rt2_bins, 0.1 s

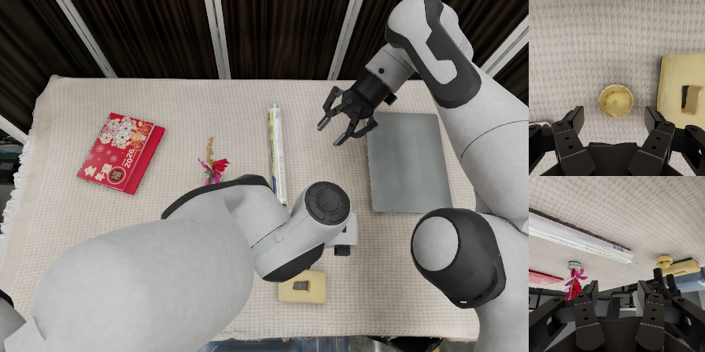R 634 -139 146, -57 58 -59, -71 -70 1, 46. L 383 -80 59, -1 2 -100, -100 0 1, 68. Camera 245 2 846, 36 1 -93, 7 -100 1

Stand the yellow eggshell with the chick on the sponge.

0 128 128 128 128 128 128 117 126 129 125 128 128 127 51
